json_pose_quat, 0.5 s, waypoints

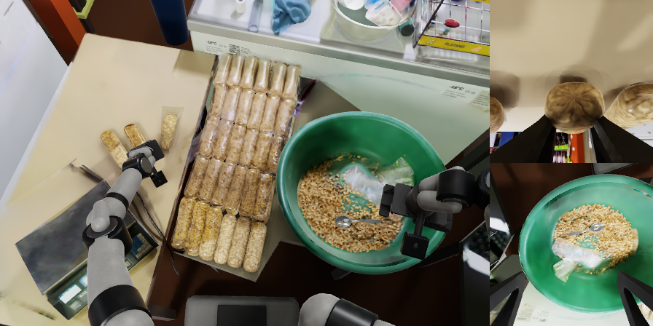R 296 -373 396, -2 -8 -100, 28 96 -8, 89. L 602 333 53, 51 33 -80, -54 84 1, 30. Camera 58 -38 1216, 40 2 -92, 3 -100 -2
{"right": {"position": [0.296, -0.373, 0.396], "rotation": [0.006, -0.141, -0.989, 0.040], "gripper": 0.089}, "left": {"position": [0.602, 0.333, 0.053], "rotation": [0.305, -0.265, 0.910, 0.094], "gripper": 0.030}}

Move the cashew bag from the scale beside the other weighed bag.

{"right": {"position": [0.296, -0.374, 0.396], "rotation": [0.007, -0.143, -0.989, 0.040], "gripper": 0.090}, "left": {"position": [0.604, 0.328, 0.052], "rotation": [0.304, -0.258, 0.913, 0.086], "gripper": 0.065}}
